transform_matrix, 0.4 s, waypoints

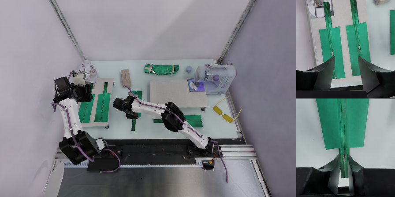R 228 138 26, 36 -4 -93, -5 -100 2, 16. L 288 405 208, 69 -6 -72, -9 -100 0, 54. Camera -183 19 958, 51 2 -86, 0 -100 -2
right matrix: 0.932 -0.045 0.359 0.228 -0.034 -0.999 -0.038 0.138 0.360 0.023 -0.933 0.026; gripper: 0.016
left matrix: 0.714 -0.085 0.695 0.288 -0.058 -0.996 -0.063 0.405 0.698 0.005 -0.716 0.208; gripper: 0.054

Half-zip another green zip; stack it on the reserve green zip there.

right matrix: 0.929 -0.028 0.370 0.230 -0.020 -0.999 -0.025 0.137 0.370 0.016 -0.929 0.020
left matrix: 0.715 -0.085 0.694 0.287 -0.057 -0.996 -0.063 0.405 0.697 0.005 -0.717 0.208
